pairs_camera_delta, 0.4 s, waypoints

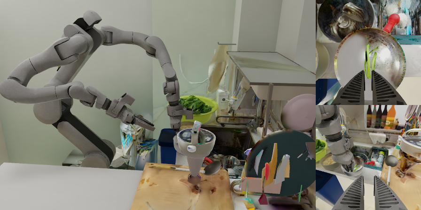R -32 109 1412, 84 45 31, 16 34 -93, 29. L 127 219 1611, 16 93 32, -11 34 -93, 19. Camera 796, 0 -94 -34

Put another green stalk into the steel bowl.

R: position x=+0 y=+0 z=+0 grip=+1 | L: position x=-1 y=-20 z=-4 rotation rx=+0.1 ry=-0.1 rz=+0.0 grip=+3
